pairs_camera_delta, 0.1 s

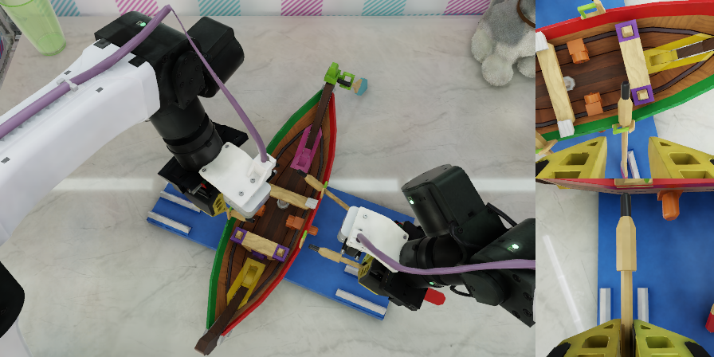R 138 125 633, -46 25 85, 40 -80 45, 6. L -54 23 615, 29 61 74, -62 71 -34, 26. Camera 714, -2 -46 -89

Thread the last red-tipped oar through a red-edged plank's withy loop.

R: position x=-3 y=-9 z=+0 rotation rx=+2.0 ry=-0.1 rz=+0.1 grip=-6 | L: position x=+0 y=+0 z=+0 rotation rx=+0.0 ry=+0.0 rz=-0.1 grip=+1
